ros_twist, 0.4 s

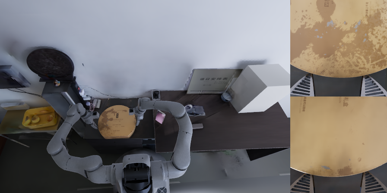R 505 12 74, 1 21 -98, 100 2 2, 89. L 496 376 75, 2 -22 -98, -100 -2 -2, 88. Camera -110 -36 1457, 53 -3 -84, -6 -100 0

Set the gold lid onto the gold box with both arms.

right_twist: {linear: {x: -0.001, y: -0.059, z: 0.013}, angular: {x: -0.01, y: 0.00, z: -0.02}}
right_gripper: {position: 0.089}
left_twist: {linear: {x: -0.001, y: 0.061, z: 0.011}, angular: {x: -0.01, y: 0.02, z: 0.01}}
left_gripper: {position: 0.088}
